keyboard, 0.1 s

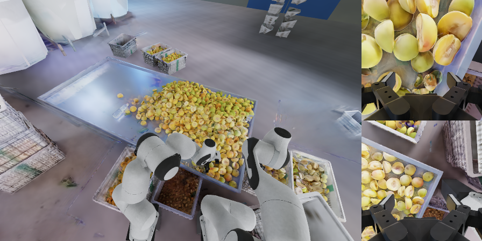R 455 828 363, -1 100 0, -5 0 -100, 85. L 221 1087 455, 7 100 -3, -6 -3 -100, 85. Camera 1545, 2 76 64, 100 -2 0

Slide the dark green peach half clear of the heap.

L> d2 f6 x31
